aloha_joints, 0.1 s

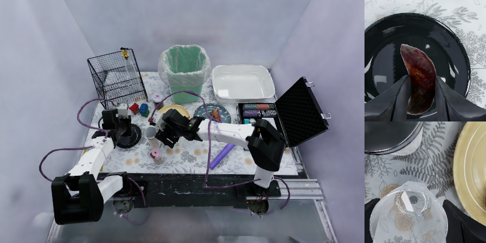R joints 60 106 75 -17 -5 -6, 222 111 101, 25 62 -75, 93 -37 0, 58. L joints 4 63 32 -16 3 5, 282 321 84, 68 1 -73, -2 -100 -2, 22. Camera -119 25 848, 50 1 -87, 0 -100 -2
[0.063, 1.101, 0.556, -0.275, 0.047, 0.080, 0.24, 1.055, 1.851, 1.307, -0.295, -0.095, -0.099, 0.63]

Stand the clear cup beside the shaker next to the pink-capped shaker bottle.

[0.063, 1.101, 0.556, -0.275, 0.047, 0.080, 0.19, 1.056, 1.810, 1.308, -0.330, -0.093, -0.100, 0.19]
